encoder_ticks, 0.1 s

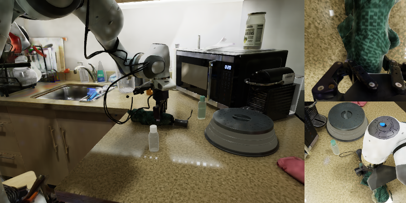R joints -1 29 6 -105 -4 134 70, 643 52 13, 0 0 -100, 88 47 0, 57. Camera 92 -514 392, 62 71 -33, 74 -67 -3
2036,2373,2119,848,2007,3576,2842,57

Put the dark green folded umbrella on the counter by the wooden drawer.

2035,2374,2120,856,2011,3564,2839,17
